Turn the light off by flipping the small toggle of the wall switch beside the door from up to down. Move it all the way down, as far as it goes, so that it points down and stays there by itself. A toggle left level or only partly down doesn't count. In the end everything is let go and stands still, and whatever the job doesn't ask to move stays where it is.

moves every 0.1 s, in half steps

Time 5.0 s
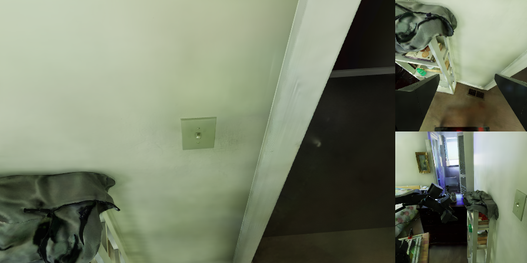C557 R482724298471565571593500538086

R505494513504502500460
R509488527508504501460
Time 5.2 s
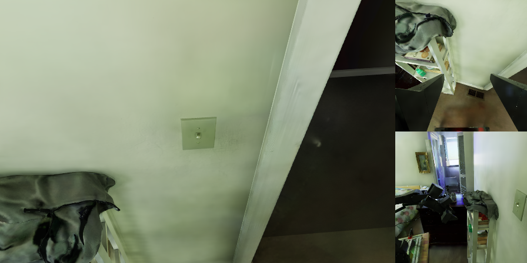C557 R482723299471564572593500537061

R520474560518508504460
R529460587527512507460
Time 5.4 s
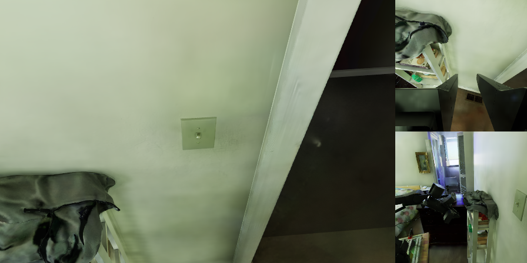C557 R485721306473558577594499533022

R535452604531514507472
R535450606533514508484
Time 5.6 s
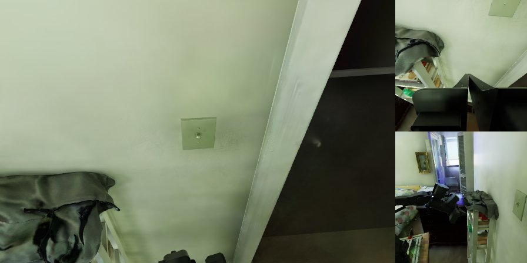C557 R488716317476549584596499529000

R533452606533514508500
R535452604533514508500
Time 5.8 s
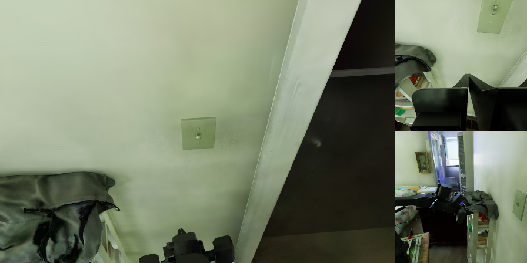C557 R492712327479538590597498524000

R535450604531514507500
R535450604531516507500
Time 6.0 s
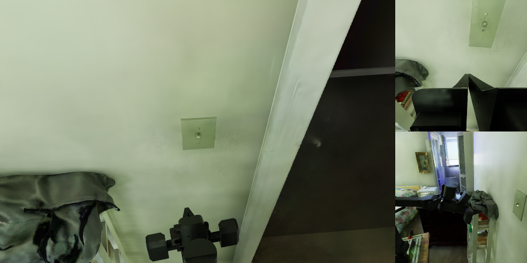C557 R495707338483528595598498519000

R534452600532516505500
R532454598532514505500
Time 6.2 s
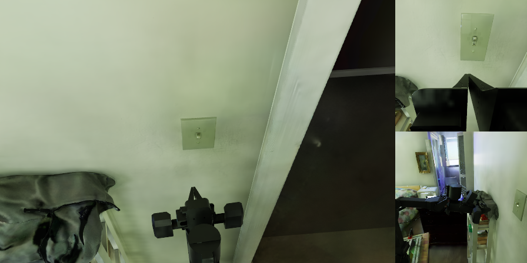C557 R498703348487517598599498513000

R528462579526510505500
R523470565520508504500
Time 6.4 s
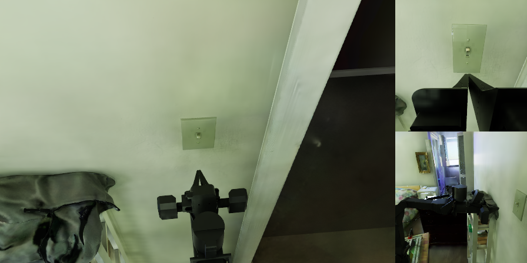C557 R501700356490509599600499510000

R514480542514506503500
R509488525508504503500
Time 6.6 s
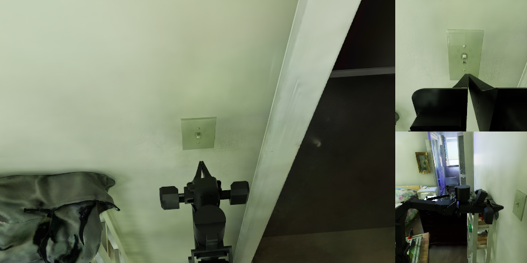C557 R502698360492505600600499508000

R505494511
R502496504
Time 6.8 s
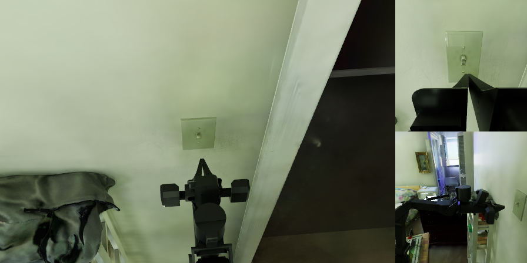C557 R503698361492504600600500508000

hold
hold
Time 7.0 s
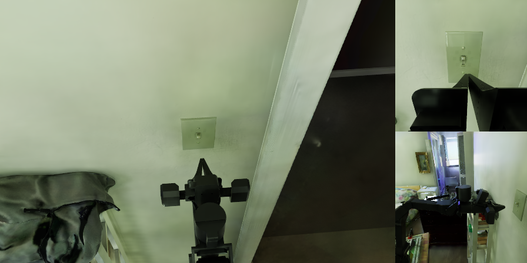C557 R503698361492504600600500508000

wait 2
R497490510
R496478518500498500500
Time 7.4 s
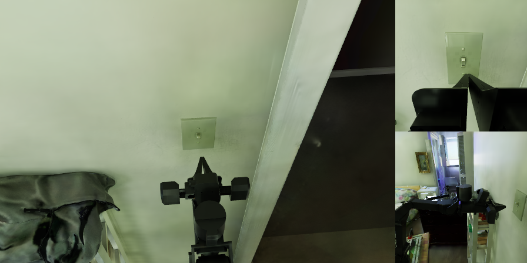C557 R503696362493504600600500507000

R494462534500496500500
R493454546500494500500
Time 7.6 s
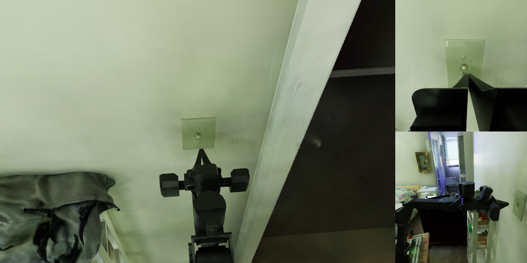C557 R502692366491504600600500509000

R493460548500492500500
R491470543500494500500
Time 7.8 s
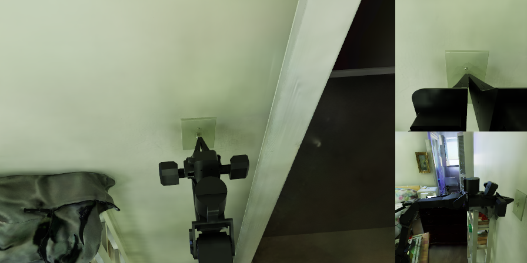C557 R501689371488504599599500512000

R497486530
R496502518
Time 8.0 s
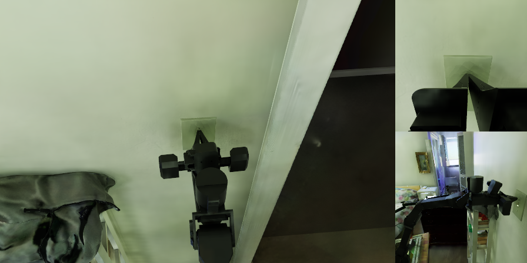C557 R501688374488504599599500512000

R499518508
R500524504
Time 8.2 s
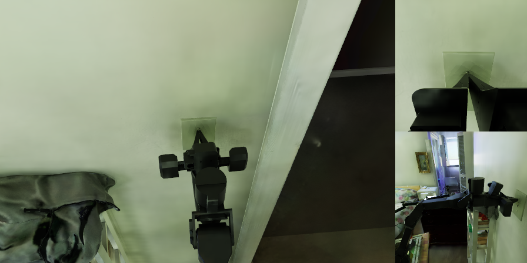C557 R501690374488504599599500512000

R500528502
R500528502
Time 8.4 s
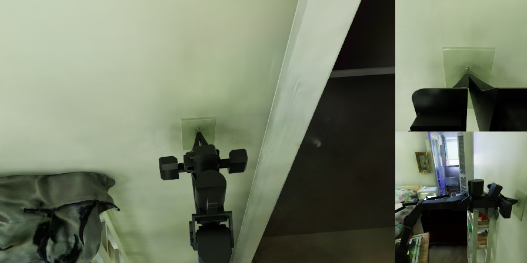C557 R501691374488503599599500512000

R500524500
R498522500
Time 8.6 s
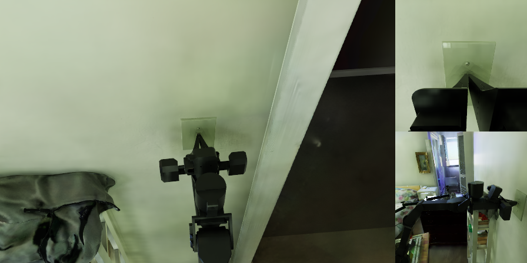C557 R501694374488504599599500512000

R500514498
R501502494
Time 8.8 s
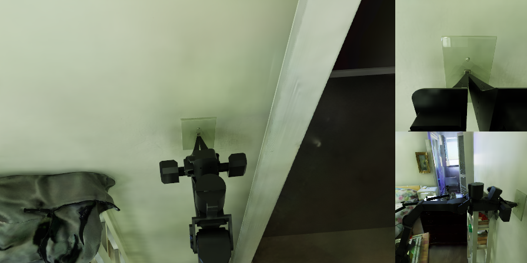C557 R501695374488504599599500512000

R500504496
hold
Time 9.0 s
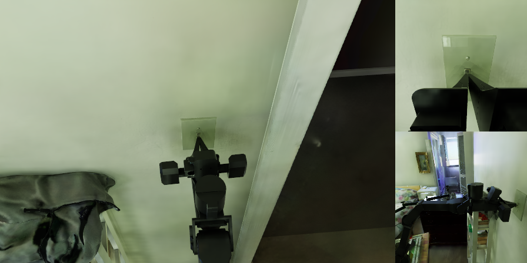C557 R501695373488504599599500512000

hold
hold
R501500492500500500517
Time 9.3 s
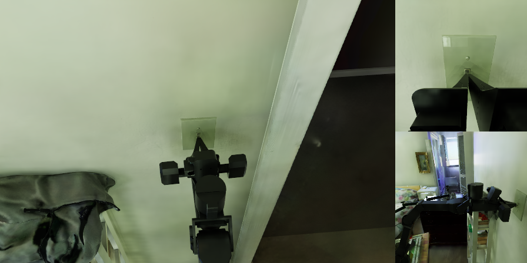C557 R501695373488504599599500512001

R502498484500500500517
R506496462502500500540
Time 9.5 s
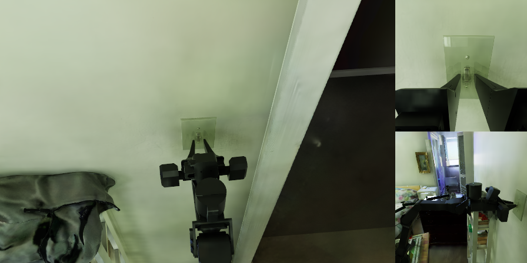C557 R501695371488504599599500512024

R507498448500500500523
R508500441500500500540
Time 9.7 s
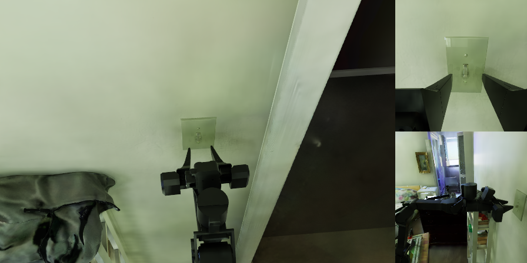C557 R502695365488504599599500512050

R508500439500500500523
R510502447500500500532
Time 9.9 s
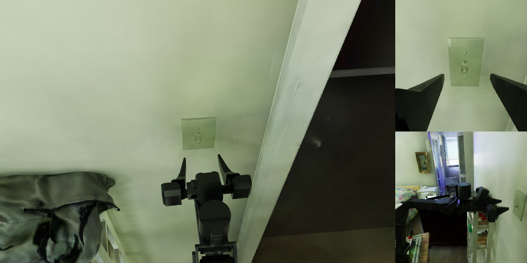C557 R503694359488504599599500512074

R507500452500500500515
R503500470500500500510
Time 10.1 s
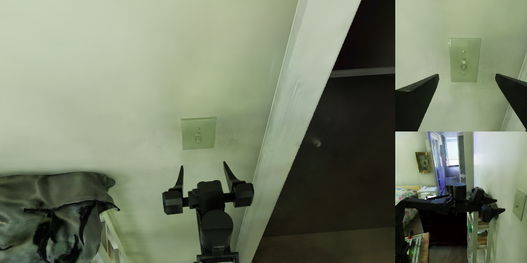C557 R503694355488504599599500512088

R502500484
R501500494
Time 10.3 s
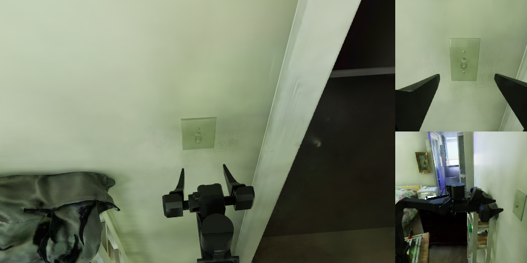C557 R503694354488504599599500512086

hold
hold
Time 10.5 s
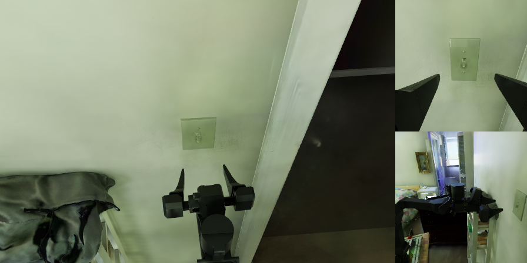C557 R503694354488504599599500512086

hold
hold
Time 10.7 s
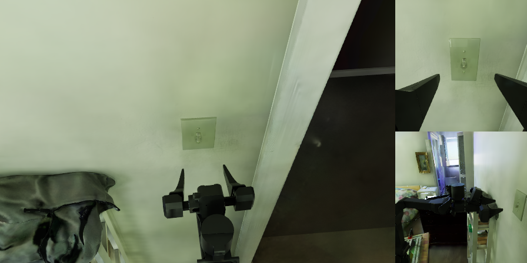C557 R503694354488504599599500512086

hold
hold
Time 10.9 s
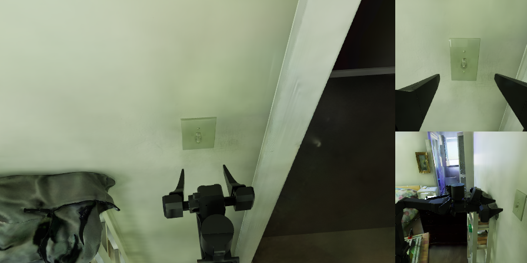C557 R503694354488504599599500512086

hold
hold
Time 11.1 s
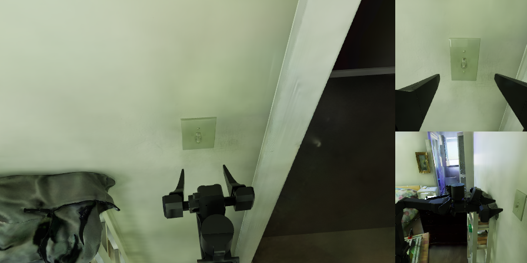C557 R503694354488504599599500512086

hold
hold
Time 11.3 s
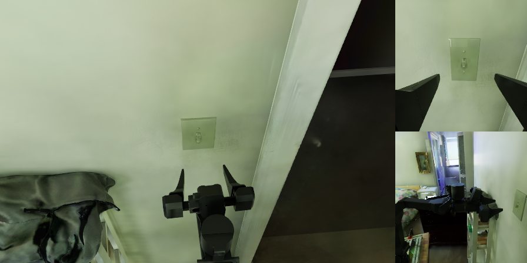C557 R503694354488504599599500512086

hold
hold
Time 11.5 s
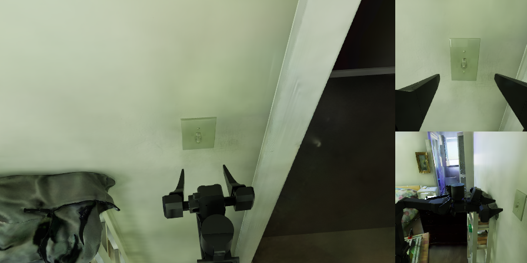C557 R503694354488504599599500512086

done
